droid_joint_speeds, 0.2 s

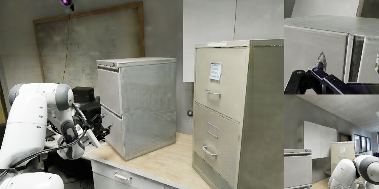R joints 34 32 6 -120 -128 80 62, 653 248 322, 85 -34 40, 36 -17 -92, 84. Camera -179 -560 753, 81 54 -24, 55 -84 -4

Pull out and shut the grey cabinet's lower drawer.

[0.02, 0.07, -0.10, 0.27, -0.08, -0.05, -0.12, 0.00]
